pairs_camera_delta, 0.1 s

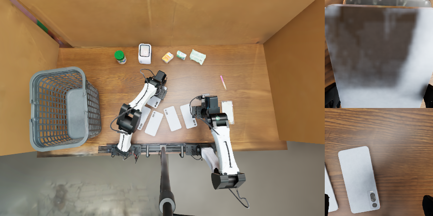R 233 7 854, -2 -18 98, 100 -9 1, 94. L -34 -101 1008, 6 12 99, 89 44 -10, 81. Camera 1019, 0 -15 -99

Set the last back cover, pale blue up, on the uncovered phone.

R: rotation rx=+0.0 ry=+0.0 rz=+0.0 grip=+1 | L: position x=+0 y=+0 z=+0 rotation rx=+0.1 ry=+0.0 rz=-0.1 grip=-1
